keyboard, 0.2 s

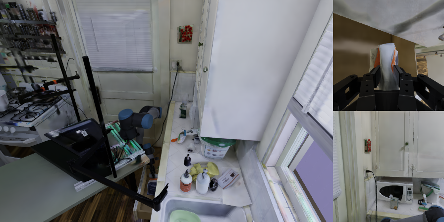R -114 1426 972, 26 57 -78, -13 -78 -61, 24. Camera 1055, 0 58 81, 100 0 0

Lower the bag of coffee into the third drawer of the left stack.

> a3 f18 s17 k2 q1 j2 x24
